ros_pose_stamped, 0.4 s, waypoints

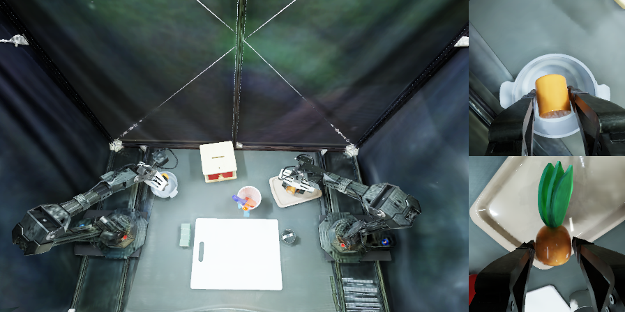R 197 -257 57, 2 -1 -100, -41 -91 0, 38. L 224 314 90, 32 -25 -91, -60 -80 1, 35. Camera -165 8 1134, 44 -1 -90, 2 -100 2
right_pose: {position: {x: 0.1966, y: -0.2574, z: 0.0569}, orientation: {x: 0.977, y: -0.211, z: 0.009, w: 0.002}}
right_gripper: {position: 0.0385}
left_pose: {position: {x: 0.2235, y: 0.3139, z: 0.0899}, orientation: {x: 0.929, y: -0.307, z: 0.194, w: 0.069}}
left_gripper: {position: 0.0346}

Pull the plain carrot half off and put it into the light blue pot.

right_pose: {position: {x: 0.1963, y: -0.2571, z: 0.0569}, orientation: {x: 0.977, y: -0.211, z: 0.008, w: 0.002}}
right_gripper: {position: 0.0000}
left_pose: {position: {x: 0.2205, y: 0.3138, z: 0.0720}, orientation: {x: 0.929, y: -0.309, z: 0.194, w: 0.069}}
left_gripper: {position: 0.0000}
